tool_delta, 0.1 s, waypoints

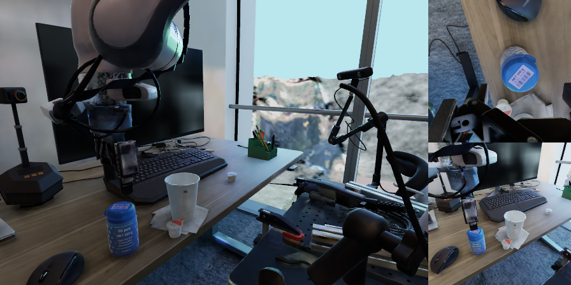R -190 197 442, 0 100 0, -65 0 76, 88. Camera 340, 0 23 97, 100 0 0

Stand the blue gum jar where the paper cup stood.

R502503529500500500500
